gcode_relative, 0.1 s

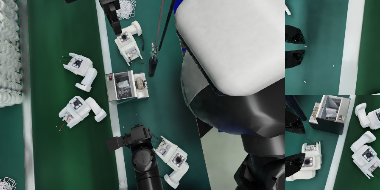R 295 -292 263, 0 24 -97, 26 -94 -23, 45. L 264 137 30, 0 -1 -100, 11 -99 1, 12. Camera 245 91 894, -3 -16 -99, -99 15 0

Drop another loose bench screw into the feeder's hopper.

T1 G91 G1 X0.0 Y0.0 Z0.0 A0.0 B0.0 C0.0 S45.1
T2 G91 G1 X0.4 Y0.0 Z-1.8 A0.0 B0.0 C0.0 S11.6
